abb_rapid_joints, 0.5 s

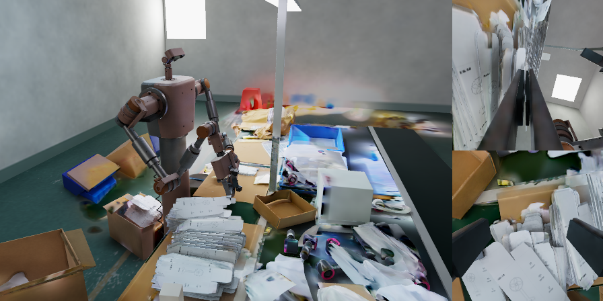R joints 135 -80 -86 -101 7 127 0, 505 -386 230, 34 -2 -94, -7 -100 -1, 78. L joints -112 -108 153 -60 -67 18 -37, 446 -264 117, 20 -95 -24, 14 -22 97, 2. Camera 944 -1676 907, -32 88 -34, 94 34 0
T_ROB_R: MoveAbsJ [135.4,-80.4,-86.0,-100.7,7.1,126.8,0.3], vmax, fine, tool0;
T_ROB_R: g_MoveTo 77.9;
T_ROB_L: MoveAbsJ [-111.8,-108.2,152.6,-60.1,-67.2,18.3,-37.0], vmax, fine, tool0;
T_ROB_L: g_MoveTo 1.6;

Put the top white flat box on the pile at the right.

T_ROB_L: MoveAbsJ [-114.5,-108.3,155.7,-55.7,-79.0,15.5,-29.3], vmax, fine, tool0;
T_ROB_L: g_MoveTo 55.0;
